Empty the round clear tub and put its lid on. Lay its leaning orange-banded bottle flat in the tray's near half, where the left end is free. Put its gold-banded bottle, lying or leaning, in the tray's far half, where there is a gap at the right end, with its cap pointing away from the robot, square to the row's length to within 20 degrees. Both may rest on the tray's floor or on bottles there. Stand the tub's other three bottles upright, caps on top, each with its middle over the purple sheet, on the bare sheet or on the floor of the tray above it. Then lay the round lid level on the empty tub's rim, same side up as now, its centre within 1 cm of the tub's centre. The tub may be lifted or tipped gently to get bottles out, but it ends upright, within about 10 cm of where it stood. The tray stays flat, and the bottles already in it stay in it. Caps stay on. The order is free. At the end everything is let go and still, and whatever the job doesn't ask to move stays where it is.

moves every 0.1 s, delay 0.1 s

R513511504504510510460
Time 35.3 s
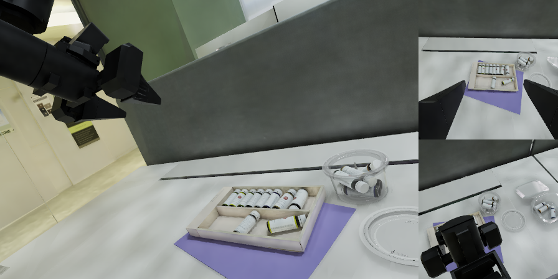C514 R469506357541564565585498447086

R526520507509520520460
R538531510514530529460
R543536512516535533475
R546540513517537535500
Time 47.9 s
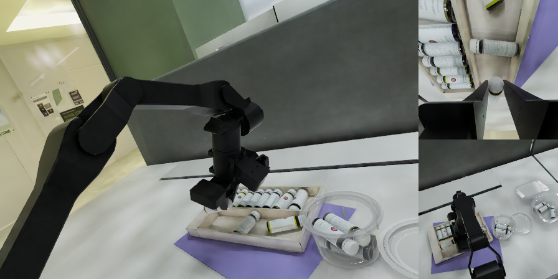C514 R484573383471593521440499420018

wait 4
R500508500500500500509
R501517500
R501522500
R501523501500500500509
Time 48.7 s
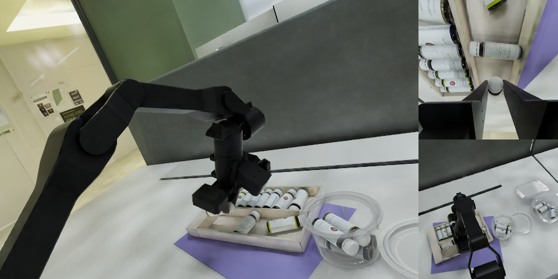C514 R484579383471593522440499420020

R501517501
R500514500
R500509500
R500508500
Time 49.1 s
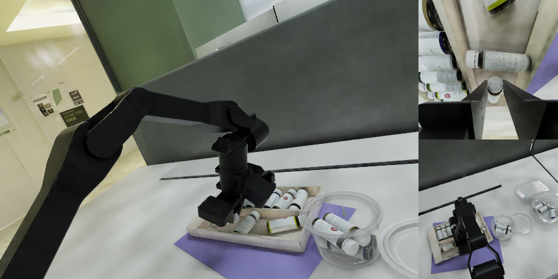C514 R484584383471593522439500420021

R500504500500500500514
R500502500500500500509
R500501500
R500500500500500500495
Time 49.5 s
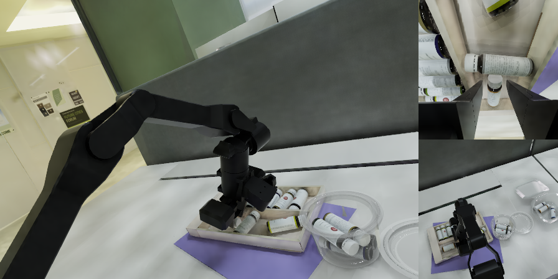C514 R484585383471593522440500420027

hold
hold
hold
R502489498
R504478496
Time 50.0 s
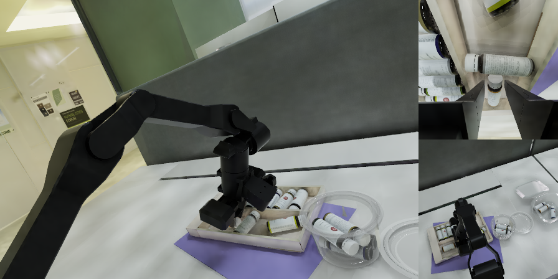C514 R485583383471593522439500420029

R513470489499503498500
R520469483498506497500
R534475471496513495500
R546482461494519492500
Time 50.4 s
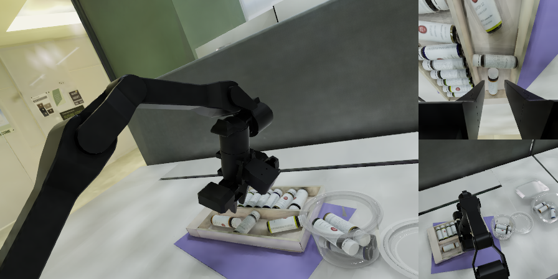C514 R492572377476595522433500425029

R553487454493523491500
R555488452492524490500
R555488452493525490500
R555487453493525490500
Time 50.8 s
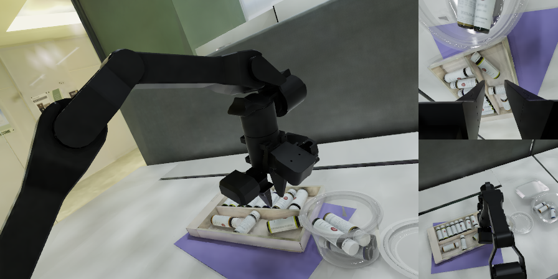C514 R514567358496599516413504451029

R547489460494521492500
R538491468495517494500
R520496484497508497500
R507498494499502499500
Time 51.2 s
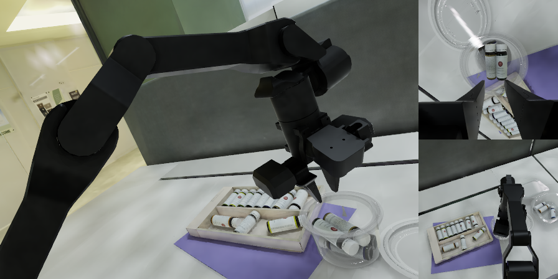C514 R530564346508599508405510472029

hold
hold
hold
hold
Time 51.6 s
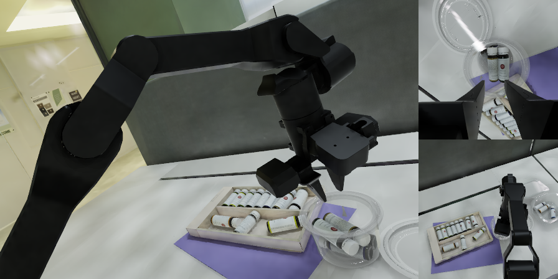C514 R530564346508599508405510471029

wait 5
R503510499499499500500
R505521499
R507529499498498501500
R507531500498498501500
R505524501
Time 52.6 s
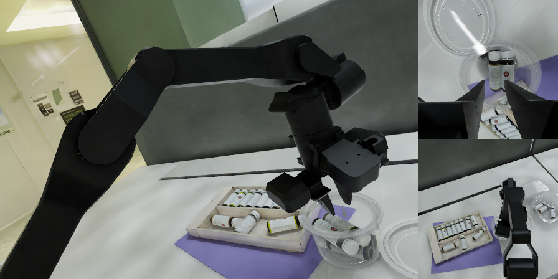C514 R532574345506600507405508469029

R504518501
R504514502
R506513503
R505510502
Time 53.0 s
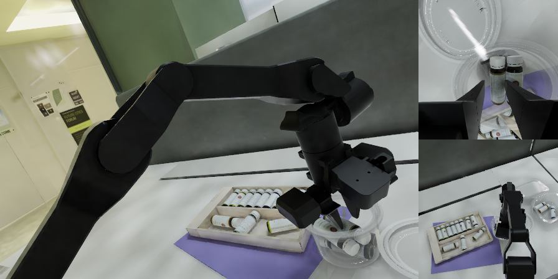C514 R533580346506600506406508468029

R505507501
R503503501
R501501501
R500500500500500500495
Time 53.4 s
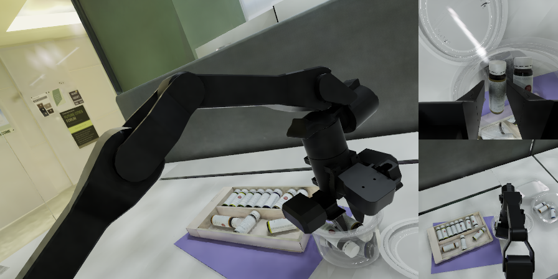C514 R534582347506600506406508468029

R500501500500500501495
R500500500500500500492
R500500500500500500492
R500500501500500500495
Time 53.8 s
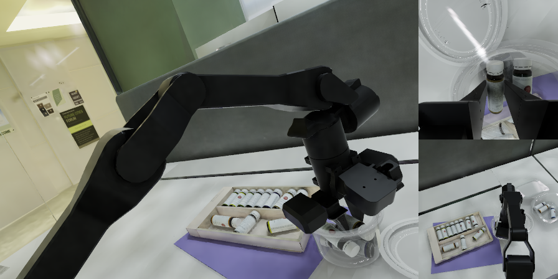C514 R534582347506600506405508468022

R500500501500500500492
R500500500500500500495
R500500499500500500495
R500491500500500499506
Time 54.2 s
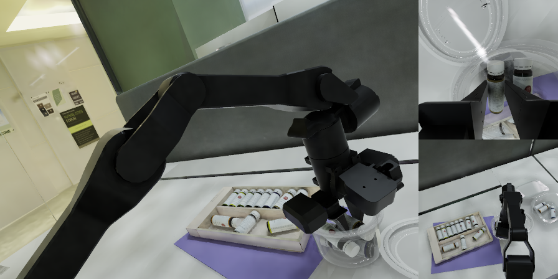C514 R534582347506600506405508468021

R500483500
R499470501501496497500
R498462503502493495500
R497468511501478492500
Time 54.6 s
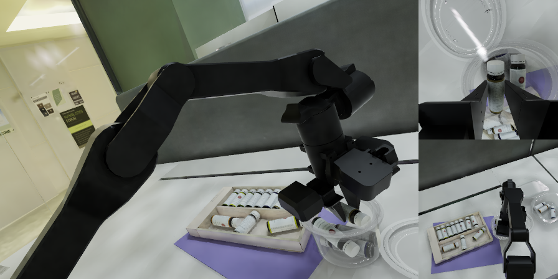C514 R534572347510599508407512464021

R496476519499465491500
R494486525496453489500
R493491528495448488500
R493498529494446487500
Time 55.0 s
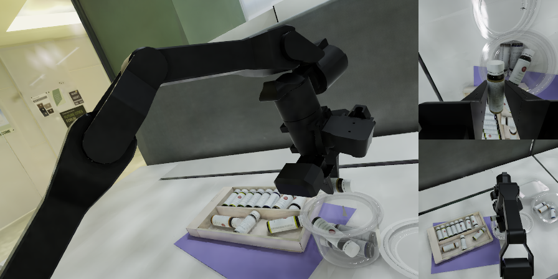C514 R532565358517598515454521414021

R493501530494446487500
R493507530493446487500
R493511530492445486500
R494515530492446485500
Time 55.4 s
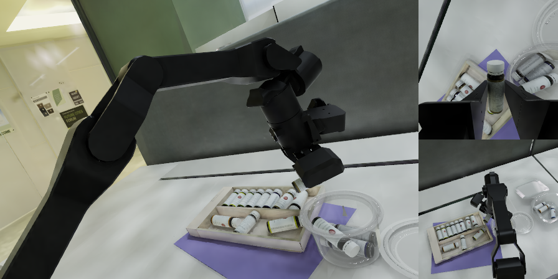C514 R529567368519596520520516403021

R494516530492446485500
R494516525493455487500
R496514520494463489500
R498508511497481494500
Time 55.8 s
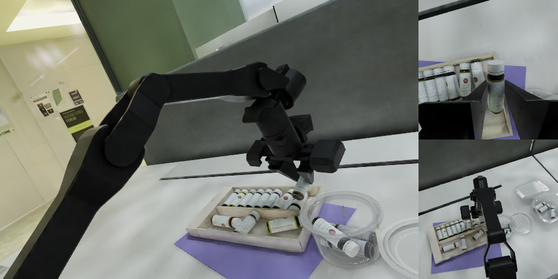C514 R526573378520595525576502435021

R499503503499494498500
hold
hold
hold
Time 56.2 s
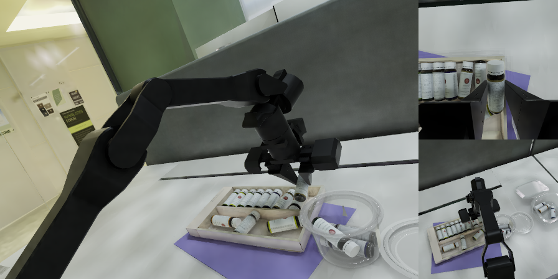C514 R526574379519595526580500440021

hold
R501506501500500500509
R501512502
R501516502
R500517502499500501500
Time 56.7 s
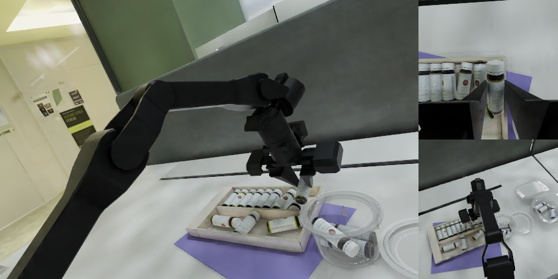C514 R526579379519595526580500440022

R501514501
R501512501
R500509501
R499507501
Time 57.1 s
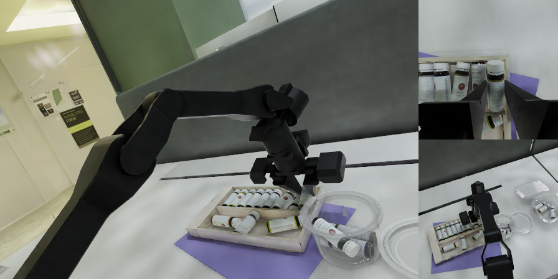C514 R526583379519595525580500440022

R500505499500501501514
R500502500500501501507
hold
hold
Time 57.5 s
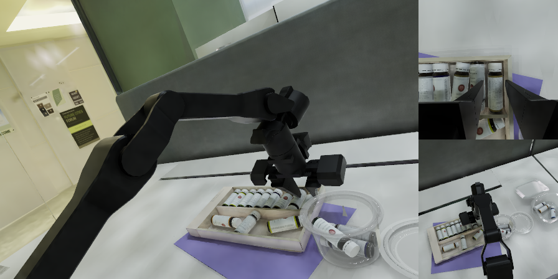C514 R526583380518595525580501440029

hold
hold
hold
R499490498501502501500
R500478496502504501500
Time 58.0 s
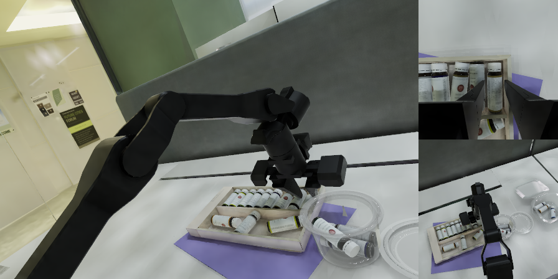C514 R526583379518595525579501439028

R499468486504518507500
R500463478507530513500
R500469468508543520500
R500475465509549522500
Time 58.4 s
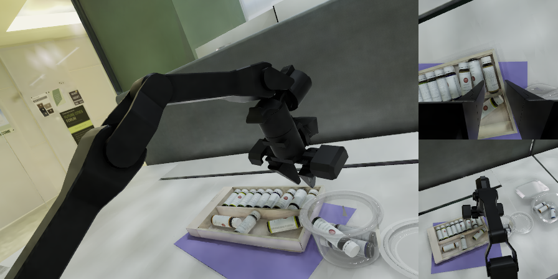C514 R526570372513596526551516415028

R499483464507552524500
R499490464506552525500
R499493464505552526500
R499495465504553526500
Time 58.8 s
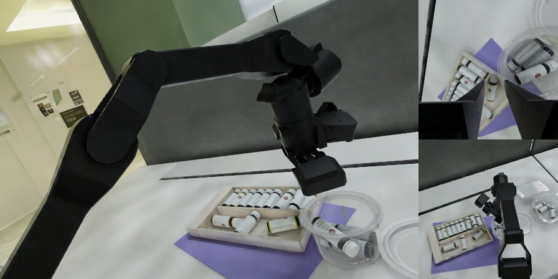C514 R527564358501596527474526407028

R499497466502552526500
R500498466501552526500
R500500471500544523500
R499501477500536519500
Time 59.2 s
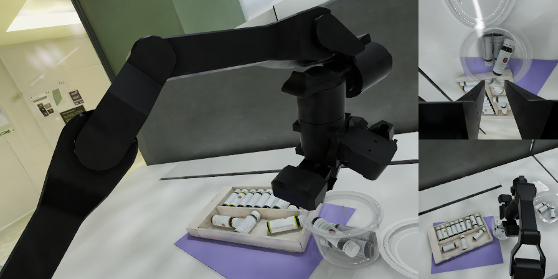C514 R527564343488595530411503454028

R499500489500518510500
R499500497500505503500
hold
hold
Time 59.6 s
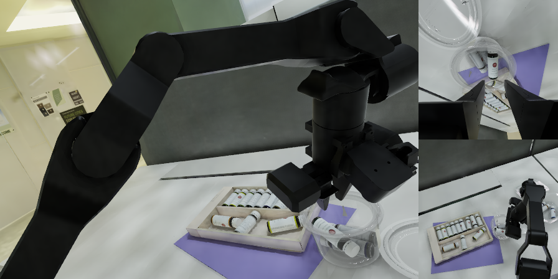C514 R527564341486594531407498463028

hold
hold
R500510501
R500521503498500500500
R500529506
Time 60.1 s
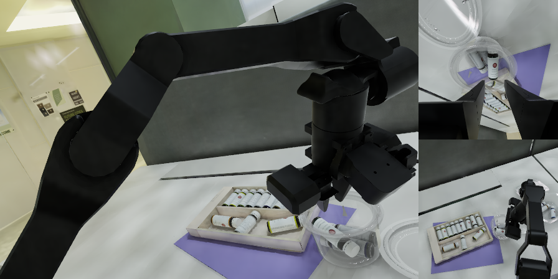C514 R527569342486594530407498463028

R499529507
R498525507
R498518505
R498514505
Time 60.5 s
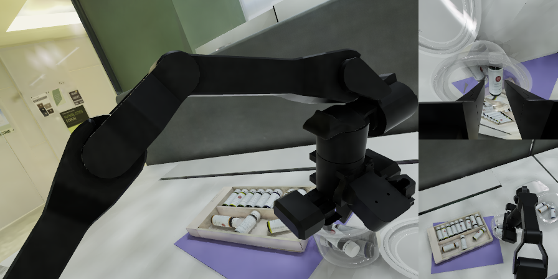C514 R526577344486595530407498463028

R499512505
R499510504
R499508503
R499504502
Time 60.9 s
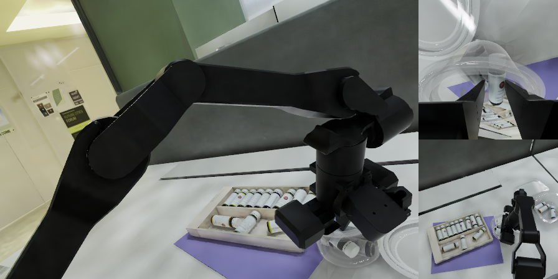C514 R526581345486595530407498463028

hold
R500501500499499500495
R500500500499499500495
R501500501500500500492
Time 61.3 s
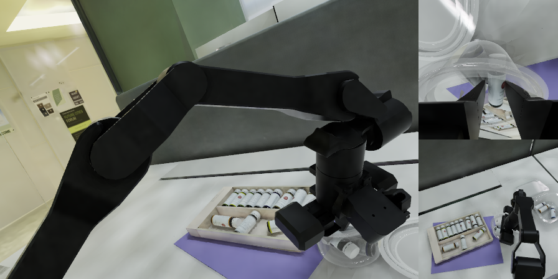C514 R525582345486595529407497463022

R500501501500500500492
R500500500500500500495
R499501499500500500492
R499500500500500500495
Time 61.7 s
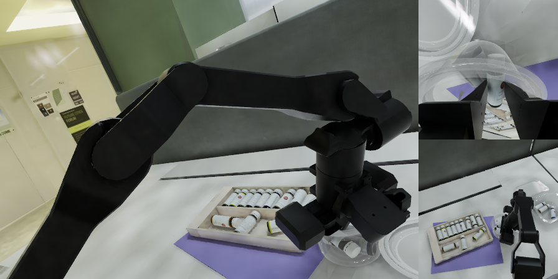C514 R525582345486595529407498463021

R500500500500500501495
R501500500500500500506
hold
hold
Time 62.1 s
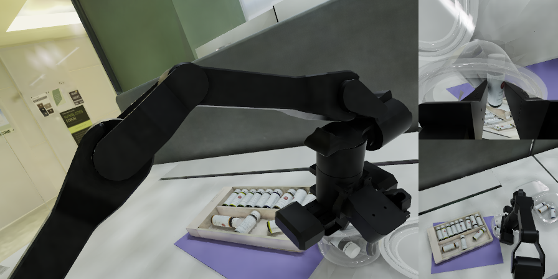C514 R525582345486595529407498463021

hold
hold
R500492500
R499484500
R498472500
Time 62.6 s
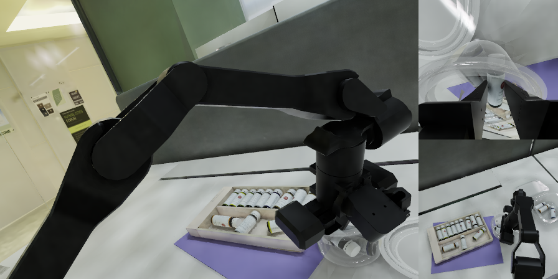C514 R526579345486595529407498463021

R498463501501498499500
R492467503503490491500
R487475506506483484500
R480489510508473475500
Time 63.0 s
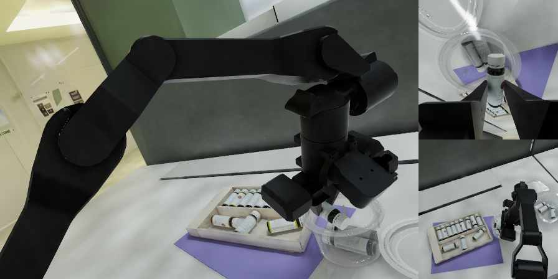C514 R523567347492595532413509452021

R476497513509466469500
R472503513508463465500
R471503514507463464500
R471504514505465462500
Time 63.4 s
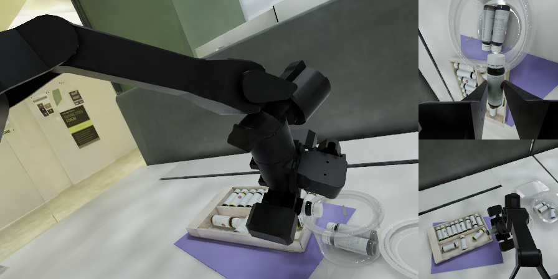C514 R512567352514588545458547422021

R471505514505466461500
R472505515504466459500
R470508514503467459500
R469509515502469457500
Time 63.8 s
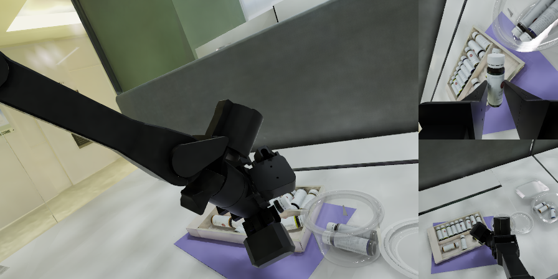C514 R498570358534568565535555424021

R469510514502471457500
R469511513501474455500
R470512513502476454500
R474509511502481461500
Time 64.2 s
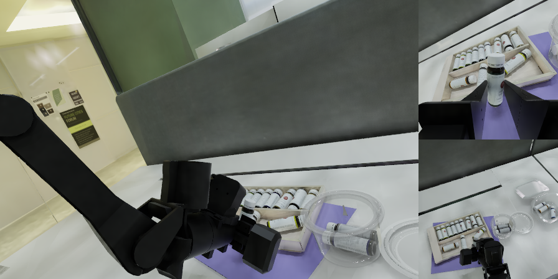C514 R487574362540546579580524445021

R479507508502485468500
R488504505501492483500
R495502502500497494500
hold
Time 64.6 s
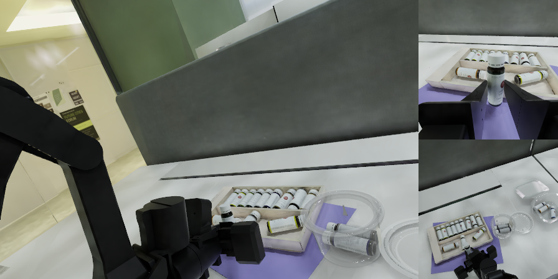C514 R482576364539533586591501458021

hold
hold
hold
R500506500500500500509
R500513499
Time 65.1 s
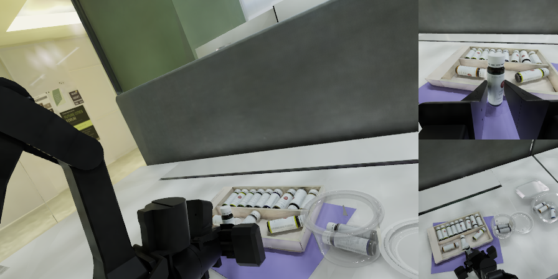C514 R482578364539533586591501458021

R500516498
R499516497499500501500
R499514498
R498513497499500501500
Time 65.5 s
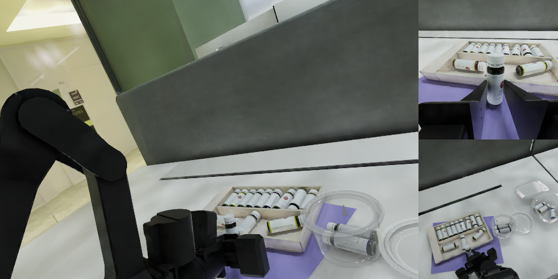C514 R482581364539532586591501458022

R497512495498500502500
R496510492497500503500
R496508491497500503500
R496507491497501503500
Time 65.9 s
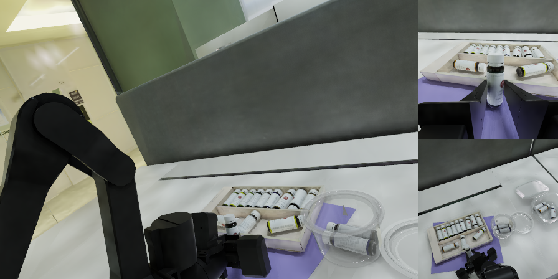C514 R482581364539531587591501459022

R496503494498501502500
R498500497499500501500
R498502498
R499503498
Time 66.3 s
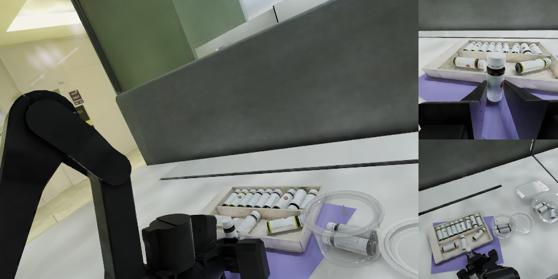C514 R481582362539533586591502458022

R499504498
R498504498
R498504498
R498504498
R499503499
R499504499
R499503498
R498504498
R498503498498501501516
R498500498499500500516
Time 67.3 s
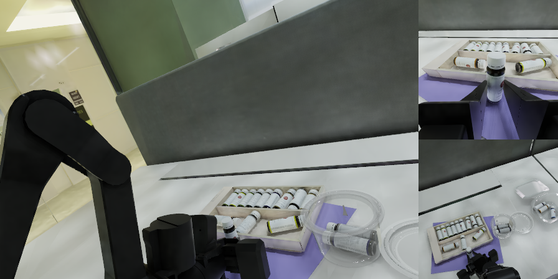C514 R481583362539534585591502458034

R496494494499500500509
R496485491
R496472488498500500500
R498461487496500499500
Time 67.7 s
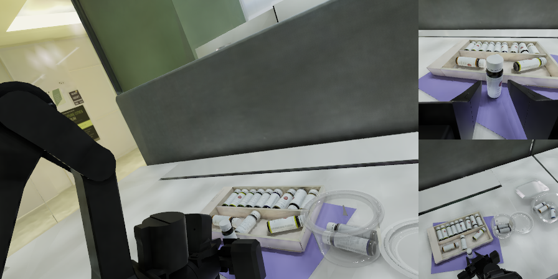C514 R480574358539535585591501458038

R511463487486500494500
R523469488476500490500
R536481489465497488488
R544487489460493486488
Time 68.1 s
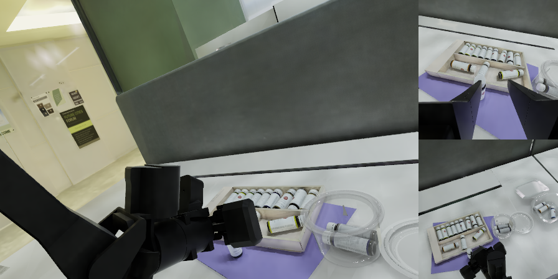C514 R491564354542558570591475466025

R547494488457487488500
R546497488456483491500
R547500488456478495500
R547501488457475499500
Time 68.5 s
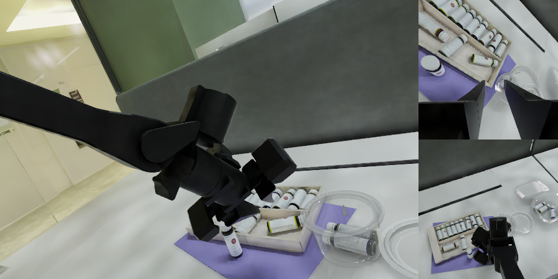C514 R507563350537583541590457505026

R546502488459471504500
R545503488460468507500
R538503489468471509500
R531502490475475509500
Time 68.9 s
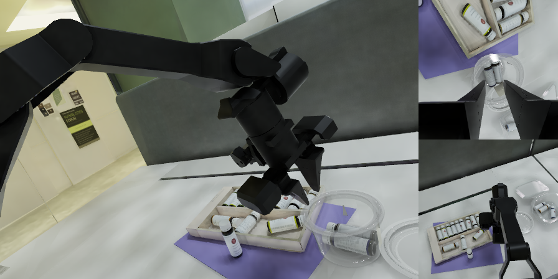C514 R526563345519598504577482561026

R516502495487487506500
R504500498496495502500
hold
R499502501
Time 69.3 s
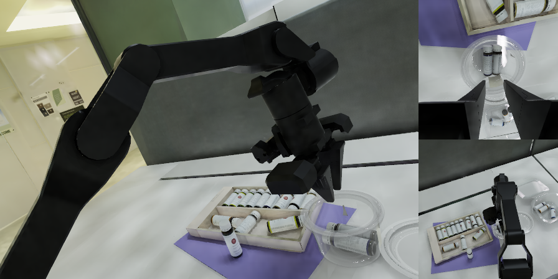C514 R530564344514599495571493571026

hold
hold
R499511499499501502500
R499522498498502503500
R498533498497503505500
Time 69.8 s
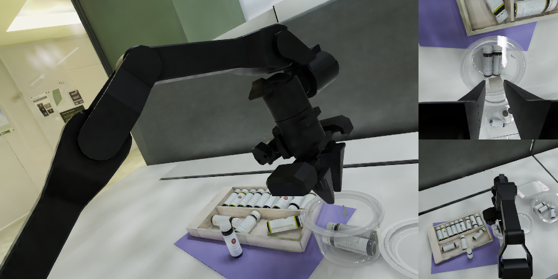C514 R529569344511599494572496569026

R499537498497503506500
R500534498497503505500
R501529498498502504500
R501520498
